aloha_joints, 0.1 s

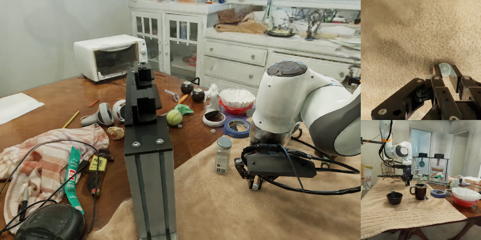R joints -6 15 9 -147 -25 161 91, 452 36 15, 4 -8 -100, 90 44 0, 19. Camera 391 529 499, 45 -73 -52, -86 -52 -1
[-0.107, 0.256, 0.155, -2.561, -0.436, 2.817, 1.585, 0.22]

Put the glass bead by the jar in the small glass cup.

[-0.115, 0.251, 0.166, -2.560, -0.412, 2.801, 1.568, 0.00]
